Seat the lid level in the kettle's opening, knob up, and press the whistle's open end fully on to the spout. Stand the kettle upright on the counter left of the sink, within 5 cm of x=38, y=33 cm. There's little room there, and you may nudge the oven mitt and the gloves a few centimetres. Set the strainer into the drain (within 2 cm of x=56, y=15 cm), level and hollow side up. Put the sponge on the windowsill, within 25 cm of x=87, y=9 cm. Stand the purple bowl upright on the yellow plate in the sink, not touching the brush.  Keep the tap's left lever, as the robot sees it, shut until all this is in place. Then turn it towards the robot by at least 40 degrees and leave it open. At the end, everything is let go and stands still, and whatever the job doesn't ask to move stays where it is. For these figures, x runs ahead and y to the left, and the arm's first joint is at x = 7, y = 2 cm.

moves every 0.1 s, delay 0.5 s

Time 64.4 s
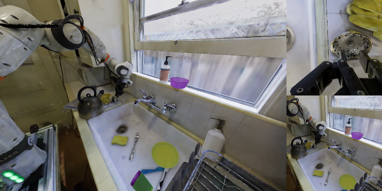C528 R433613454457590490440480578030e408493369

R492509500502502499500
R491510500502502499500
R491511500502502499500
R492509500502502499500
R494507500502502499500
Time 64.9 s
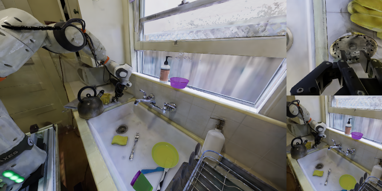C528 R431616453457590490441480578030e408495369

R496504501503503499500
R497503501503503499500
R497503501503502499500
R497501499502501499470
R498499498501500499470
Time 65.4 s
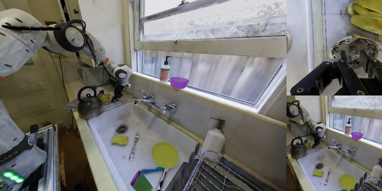C528 R429619453457590490440480578030e407495370

R499496498501500499473
R501495497500500500483
R501495497500499500484
R501497498500499500484
R501498499500499500484
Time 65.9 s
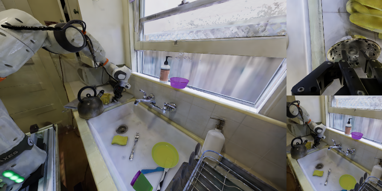C528 R428621454457590493442479579017e407495370

hold
hold
hold
hold
hold
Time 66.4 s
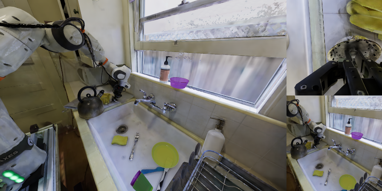C528 R429619453458591493442479579016e406493369

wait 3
R502486497500499500490
R503472495501498500490
R511468483505493498490
R517469470508489495490
R518477465508488495490
R521485459510487493490
R522490456511485493490
R519493460510487493490
R520496458511486492490
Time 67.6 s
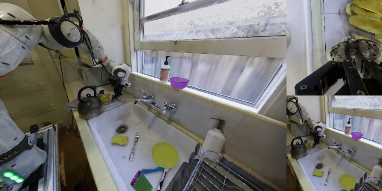C528 R431613451459591495438477575016e405489367

R521497458512484492490
R517497465511486493490
R517501464512485493490
R517505465514484492490
R513505473512487493490
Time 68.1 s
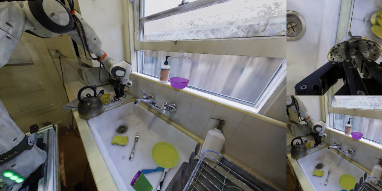C528 R439610438466594500425473561016e405478359

R512511473513486493490
R512516474515484493490
R509512482513487494490
R509519482513486493490
R509524484515485492490
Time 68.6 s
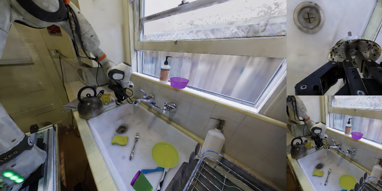C528 R447613424474596507413473541016e407472352

R506519491512488494490
R506528491512487493490
R507535494514485492490
R506530499512488493490
R505536498512487493490
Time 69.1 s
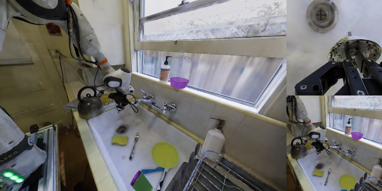C528 R450620415479596517405475521016e412471348

R506540499514486493490
R505532503512489494490
R505534503512489494490
R506533505512489494490
R506531509513490494490
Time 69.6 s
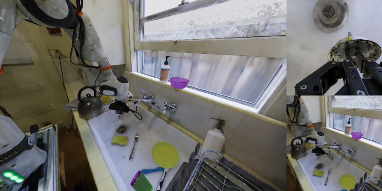C528 R451631409482595526402481501016e423476344

R508523512511494496490
R510521513510496496490
R511517514509496496490
R510515515509496495490
R510513514508497496490
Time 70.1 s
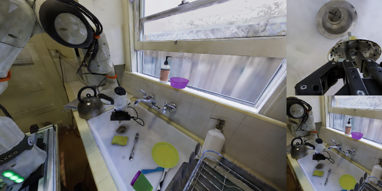C528 R449643405483592534402489481016e438486337

R510512513508498496490
R511511513508498497490
R512509513507498497490
R512509512507499497490
R513506512506500496490e513526483
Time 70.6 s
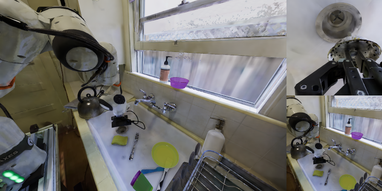C528 R448649405483590539404493473016e448497329

R512503513505501497490
R513501513505502498490
R514499514504502498490
R514497513504502498490
R514497513503502498490
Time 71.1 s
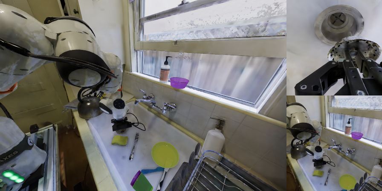C528 R447653404482589543405496468016e453505324

R511498510503502498490
R507500506
R503501502
hold
hold
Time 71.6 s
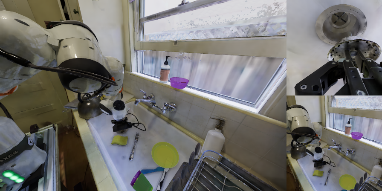C528 R448654406483588545405499468016e454508322

hold
hold
hold
hold
hold
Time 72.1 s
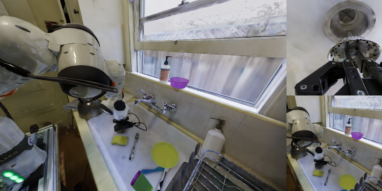C528 R451654407485587547405500469016e455510320

hold
R498509501499500501490
R497519502
R497528503499500502490
R498535503
R499538503
R500538503
R501535503
R502532502
R502528502
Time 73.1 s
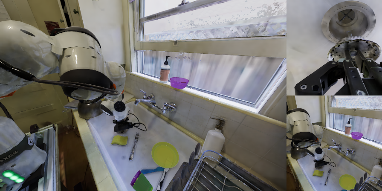C528 R450657408484587547405500469016e456513321

R502521501
R501518501
R501516501
R501516500
R501517500
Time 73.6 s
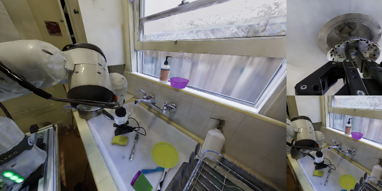C528 R449667408483587547405498469016e456522322

R501517499
R500516499
R500513499
R500510499
R501508499
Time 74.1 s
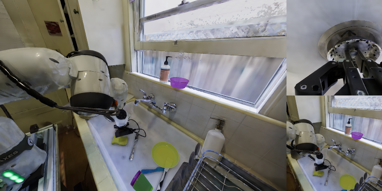C528 R449671409483586547405498469016e457527322

R501507499
R500506499
R499505500
R499503500
hold
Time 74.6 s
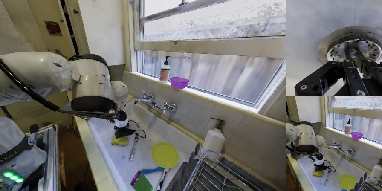C528 R449674409483586547405498470016e456529323

hold
hold
hold
R500499500500500501514
R500499500500500501510
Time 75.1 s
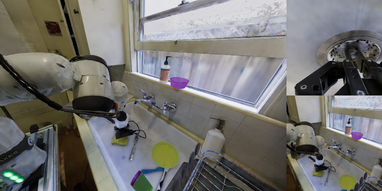C528 R449676409484587546405499469016e456530324

R500499500500500501510
hold
R499498500
R499498500
R499498500
hold
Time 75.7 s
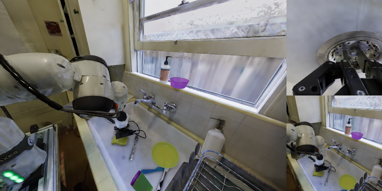C528 R450676408484587546405499469024e456530324

R500498500
R500498500
R500498499
hold
hold
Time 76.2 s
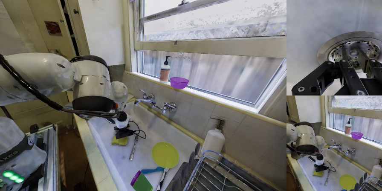C528 R449676409483587547405498469025e456530324

hold
hold
hold
hold
hold
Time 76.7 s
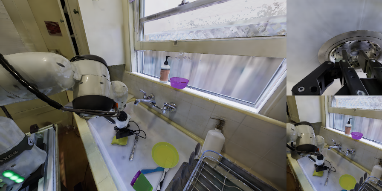C528 R450676409483587547405498469025e456530324

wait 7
R502483495
R504465491
R506460484498494496500
R506460479496488493500
R504468477494482491500
R503478475492478489500
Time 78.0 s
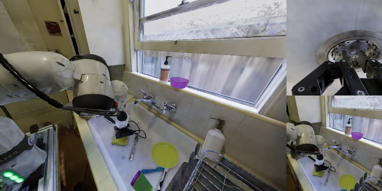C528 R449675408483587546405498468025e456527324

R504484476491476488508
R505486478491475488508
R506487479492475488540
R508488479492474488540
R508490478492474489540
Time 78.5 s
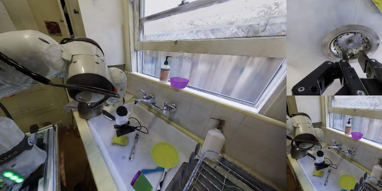C528 R452665403484590541408502460025e454515326

R509492477492474489540
R509494478492474490534
R508496479492473490525
R508498479492473491516
R509499480492473491507
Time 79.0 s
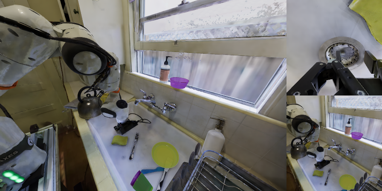C528 R456661393489596525425509434054e445501338

R510501480491473492500
R511502481491472492500
R511502483492473493500
R509502486493475494500
R507502489494478495500
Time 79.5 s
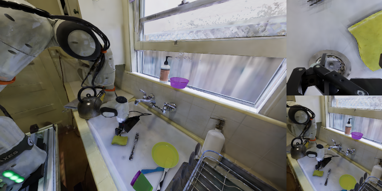C528 R461659385496599513445509417088e437495346

R503503493496484497500
R502503496497486498500
R502503497497487498500
R503503496497486498500
R504503496497486498500e500503502
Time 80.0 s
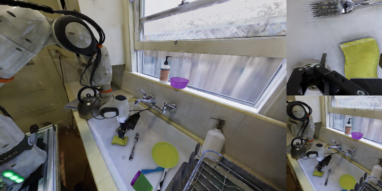C528 R467658376504600501472503404088e430493353

R503504496497486498500e501503501
R502504496497488498500
R499504498498492499500
R497504502499494499500
R495504505500495500500
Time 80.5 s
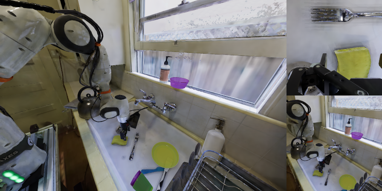C528 R469658374508600498483499401088e428493355

R495505505501496500500
R495505504501496500500
R496505504501496500500
R496504504
R498504504
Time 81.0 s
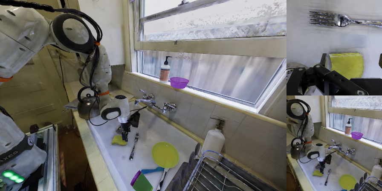C528 R471657372509599495490496401088e427493355

R498504503
R500504502
R501504501
R502504500
R502503499
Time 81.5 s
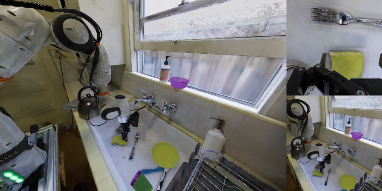C528 R470658372509599496493496400088e427493356

R502503500
R502502501
R501501502
R502501502
R502501502
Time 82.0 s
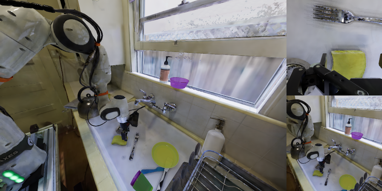C528 R469658373510599497493497400088e428493356

hold
hold
hold
hold
hold
hold
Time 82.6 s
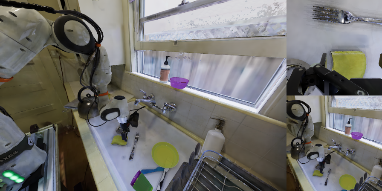C528 R470659373510599497494498400088e428494355

R503514499
R507528499499499500500
R507528499
R504534500500499502500
R501534501500499503500
R500528502
R493520502501499504500
R488513503501500506500e513508491
